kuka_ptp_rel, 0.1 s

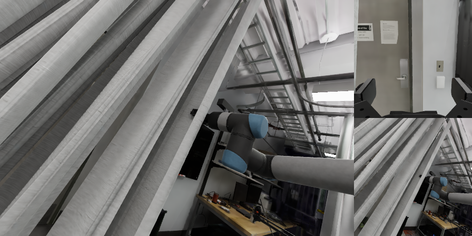R joints -210 -86 95 -189 -72 0, 671 -149 657, 98 -22 0, -22 -98 0, 85. Camera 305 380 486, 66 -73 20, -73 -55 41

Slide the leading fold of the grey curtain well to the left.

PTP_REL {A1 0.79, A2 0.00, A3 -0.01, A4 0.02, A5 -0.72, A6 0.03}
